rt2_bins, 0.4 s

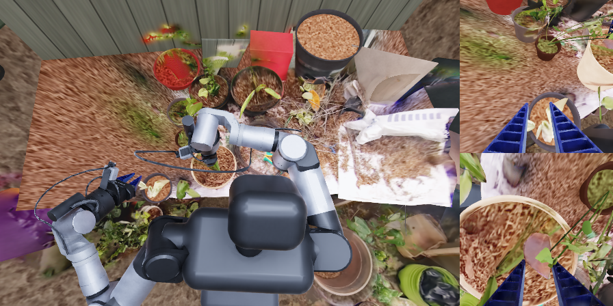R 330 143 168, -3 11 -99, 96 27 0, 36. L 231 411 211, 71 -34 -61, -34 -93 12, 30. Camera 14 42 1157, 32 1 -95, 3 -100 0

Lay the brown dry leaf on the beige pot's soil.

0 128 128 128 128 128 128 172 128 128 128 128 128 128 181
